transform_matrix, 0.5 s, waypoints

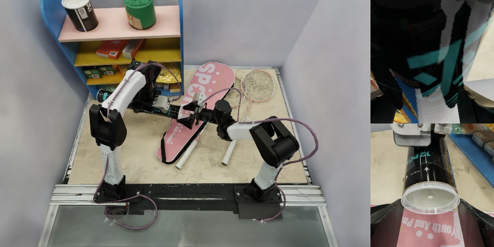R 326 31 162, 29 96 -4, 96 -29 2, 67. L 374 226 157, 2 11 -99, -97 24 0, 66. Camera -166 10 954, 49 0 -87, 1 -100 0
right matrix: -0.006 0.958 0.287 0.326 0.041 -0.286 0.957 0.031 0.999 0.017 -0.037 0.162; gripper: 0.067
left matrix: -0.236 -0.972 0.022 0.374 -0.965 0.237 0.110 0.226 -0.113 0.005 -0.994 0.157; gripper: 0.066

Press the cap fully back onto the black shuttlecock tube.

right matrix: -0.020 0.955 0.295 0.331 0.026 -0.294 0.955 0.025 0.999 0.026 -0.019 0.167; gripper: 0.063
left matrix: -0.251 -0.968 0.012 0.371 -0.964 0.251 0.089 0.219 -0.089 0.011 -0.996 0.155; gripper: 0.025
